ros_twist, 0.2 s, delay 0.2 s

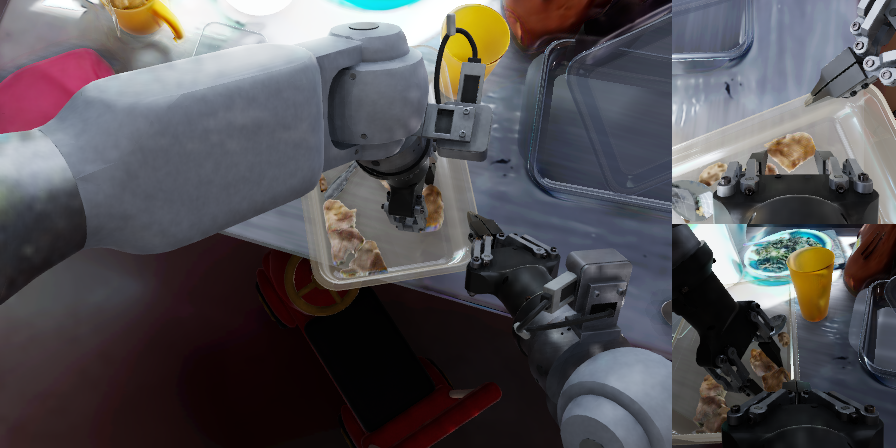R 570 -88 81, 60 40 -70, 42 -90 -16, 2. L 586 -38 30, 2 -27 -96, -100 -8 1, 52. Camera 359 -2 811, 22 7 -97, 28 -96 0

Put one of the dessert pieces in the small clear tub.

right_twist: {linear: {x: 0.000, y: 0.000, z: 0.000}, angular: {x: 0.00, y: 0.00, z: 0.00}}
right_gripper: {position: 0.000}
left_twist: {linear: {x: 0.045, y: 0.132, z: 0.097}, angular: {x: -0.03, y: 0.01, z: 0.22}}
left_gripper: {position: 0.048}
